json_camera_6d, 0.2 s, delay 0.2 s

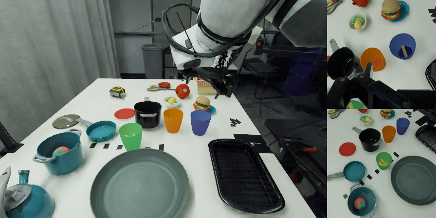R 111 -58 492, 5 35 93, 84 49 -23, 87. Camera 420, -1 -87 -49
{"arm": {"position": [0.111, -0.058, 0.492], "rotation": [0.538, -0.797, 0.273, 0.841, 0.491, -0.227], "gripper": 0.087}}

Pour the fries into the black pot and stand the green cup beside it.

{"arm": {"position": [0.042, -0.017, 0.497], "rotation": [0.253, -0.937, 0.242, 0.959, 0.277, 0.067], "gripper": 0.087}}
